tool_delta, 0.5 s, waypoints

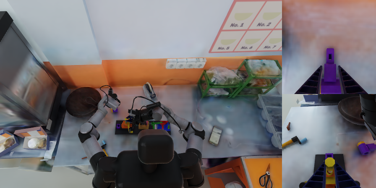R -105 1146 479, -86 50 0, 0 0 100, 17. L -233 1259 680, -8 87 48, 99 0 16, 32. Camera 1320, 1 85 53, 100 -1 0

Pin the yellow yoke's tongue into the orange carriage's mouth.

R493499504500500500483 L500500500500500500501
